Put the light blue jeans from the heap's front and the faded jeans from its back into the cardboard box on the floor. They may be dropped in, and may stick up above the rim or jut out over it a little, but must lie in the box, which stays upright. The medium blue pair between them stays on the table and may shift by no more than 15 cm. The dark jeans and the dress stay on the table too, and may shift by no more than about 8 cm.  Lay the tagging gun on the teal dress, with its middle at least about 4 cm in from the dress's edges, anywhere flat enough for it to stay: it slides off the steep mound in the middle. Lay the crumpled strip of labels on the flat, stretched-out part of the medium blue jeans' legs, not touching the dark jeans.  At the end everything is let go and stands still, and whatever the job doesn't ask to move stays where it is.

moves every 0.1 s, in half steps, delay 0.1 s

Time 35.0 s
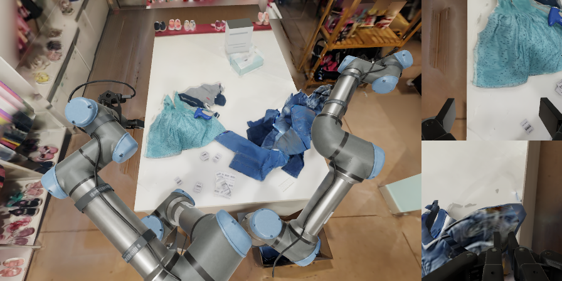C560 R672698459468588536594526522009 L420669367499589545600498506087

R544394501513506468490
R550390474512508479490
R552388456510510481490
R552388442510512483490
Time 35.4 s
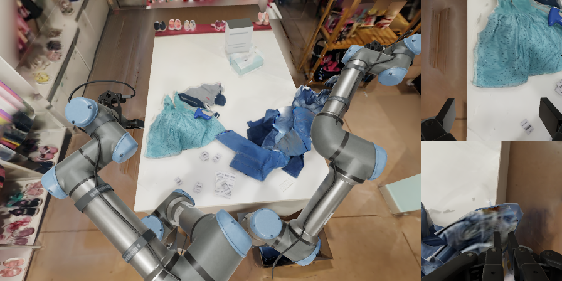C560 R681679456484589543598508518009 L420669367499589545600498506087

R552388438510510483490
R553392436510510485490
R551394436510510485490
R532428458507508489490
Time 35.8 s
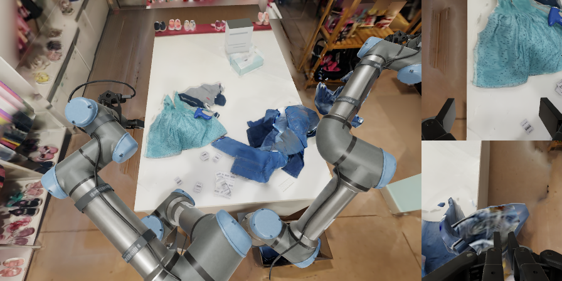C560 R691661445496587549599498512009 L420669367499589545600498506087

R512464481504502496490
R500496498
hold
hold
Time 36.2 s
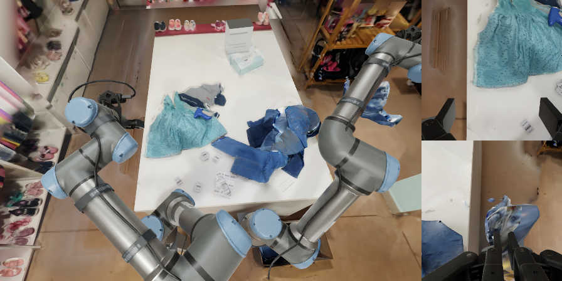C560 R692656443498586550599496511009 L420669367499589545600498506087

hold
hold
hold
hold
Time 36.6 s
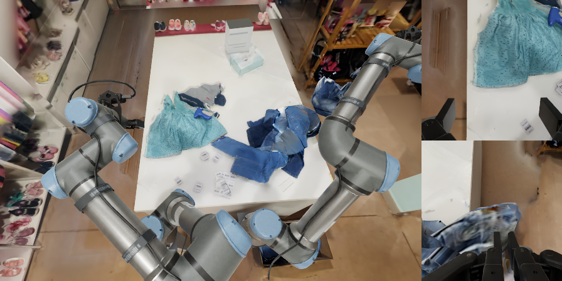C560 R692656443498586550599496511009 L420669367499589545600498506087

hold
hold
hold
hold
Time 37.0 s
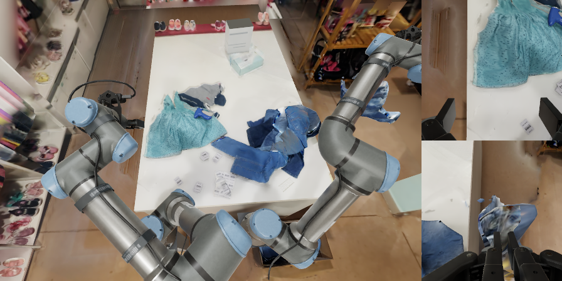C560 R692656443498586550599496511009 L420669367499589545600498506087

hold
hold
hold
hold
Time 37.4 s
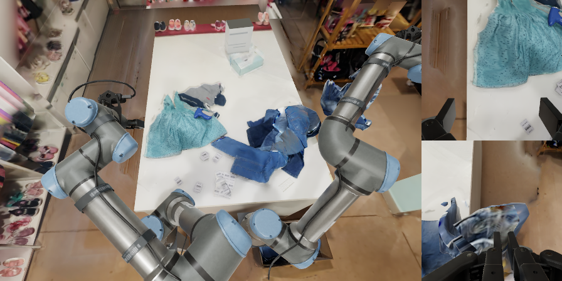C560 R692656443498586550599496511009 L420669367499589545600498506087

hold
hold
hold
hold
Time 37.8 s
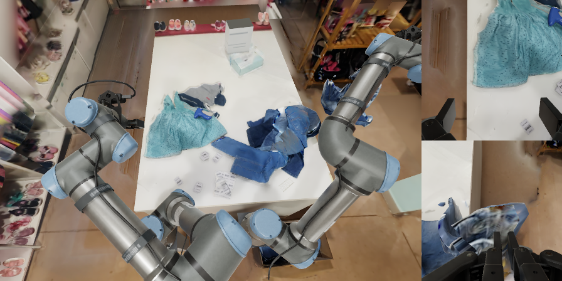C560 R692656443498586550599496511009 L420669367499589545600498506087

hold
hold
hold
hold
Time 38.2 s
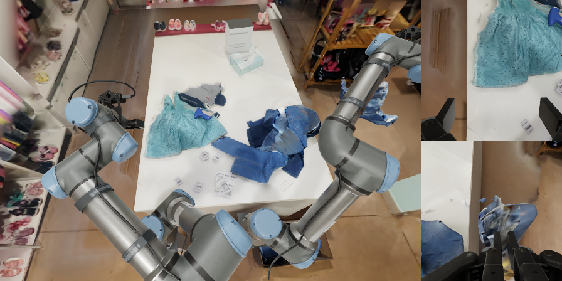C560 R692656443498586550599496511009 L420669367499589545600498506087

hold
hold
hold
hold
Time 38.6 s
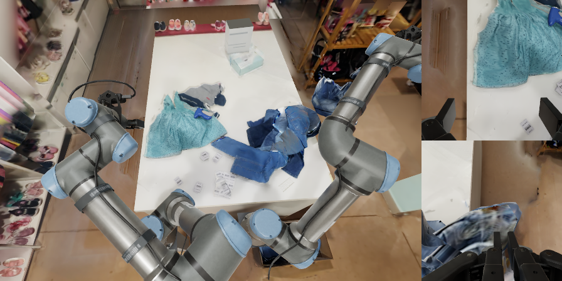C560 R692656443498586550599496511009 L420669367499589545600498506087

hold
hold
hold
hold
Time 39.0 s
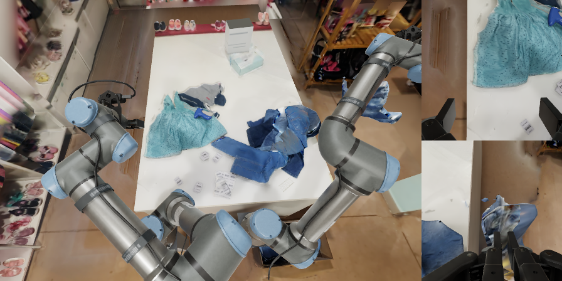C560 R692656443498586550599496511009 L420669367499589545600498506087

hold
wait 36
R507500487
R525500451498500498491
R547502396496500498491
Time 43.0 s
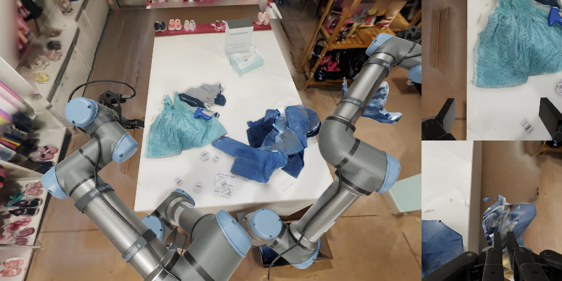C560 R694656440498587550599495511009 L420669367499589545600498506087

R567502340494498497491
R574506289494498499490
R567510245492498499490
R547518213494498501491
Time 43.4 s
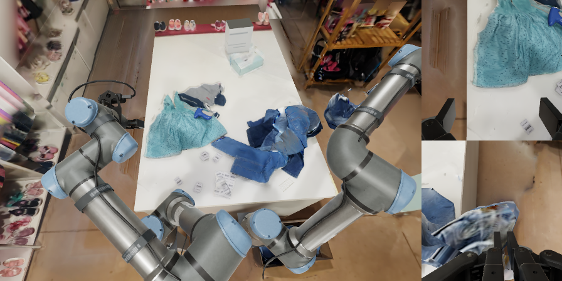C560 R706657405499589546599495512009 L420669367499589545600498506087

R521526192494496501491
R490534185
R482524301
R461528305500498502491
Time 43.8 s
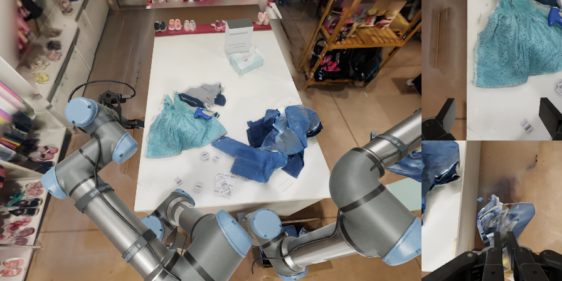C560 R707663351498590544599495514009 L420669367499589545600498506087

R435538292
R395558224500498502491
R378560264504498502491
R372560303506498501491
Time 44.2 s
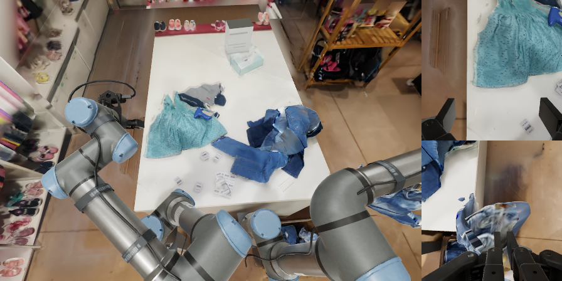C560 R692671311496590544599496516008 L420669367499589545600498506087

R376556343506498501492
R390550379506500499492
R412540417
R445526454
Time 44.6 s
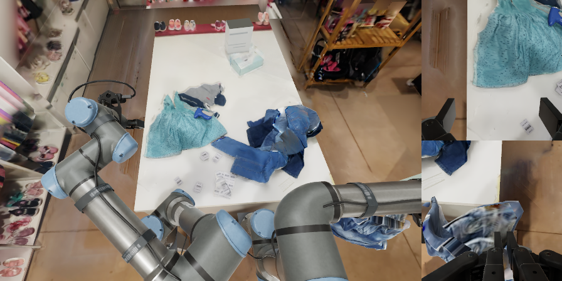C560 R671680286496588548599496516008 L420669367499589545600498506087

R476512483
R495504494
hold
hold
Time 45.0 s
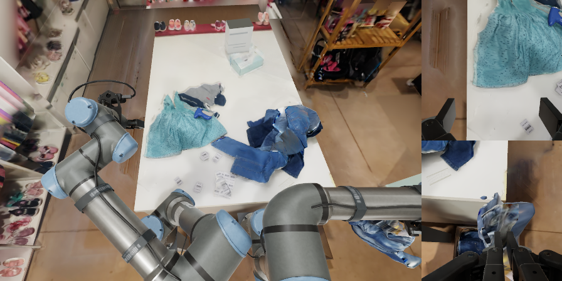C560 R668682284496588548599495516008 L420669367499589545600498506087

hold
hold
hold
hold
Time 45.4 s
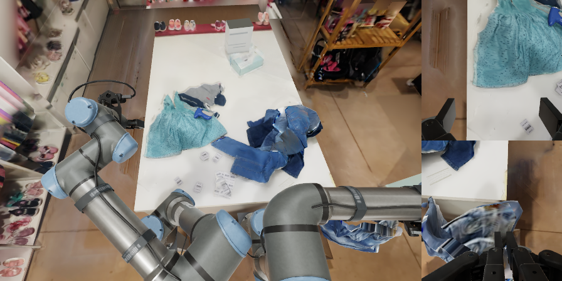C560 R668682283496588548599496516007 L420669367499589545600498506087

hold
hold
hold
hold
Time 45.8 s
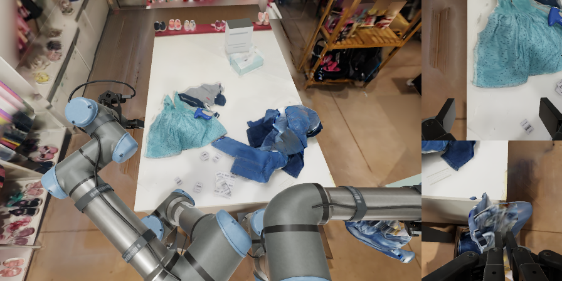C560 R668682283496588548599496516007 L420669367499589545600498506087

hold
hold
hold
R500500500502500500495
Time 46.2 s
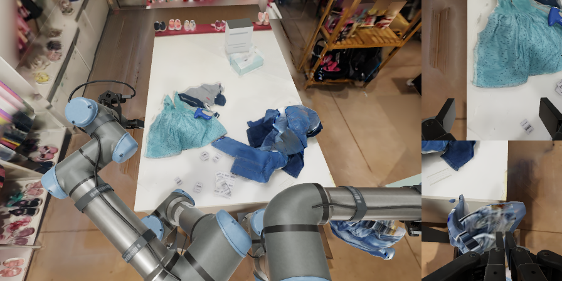C560 R668682284496588548599496516000 L420669367499589545600498506087

hold
hold
hold
hold
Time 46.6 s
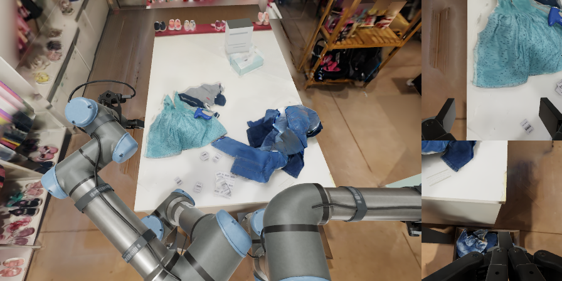C560 R668682283496587549599495516000 L420669367499589545600498506087

hold
hold
hold
hold
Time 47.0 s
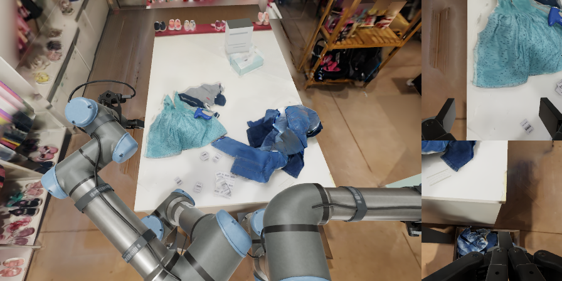C560 R668682283496587549599495516000 L420669367499589545600498506087

hold
R502508502
R512526501
R524554499500502500500
R534584500500504500500
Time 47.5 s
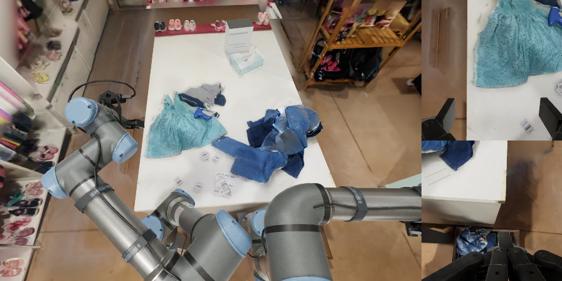C560 R670686284496587549599495516000 L420669367499589545600498506087

R538610500500506500500
R538630500498506500500
R532646499498508502500
R524660497500508502500
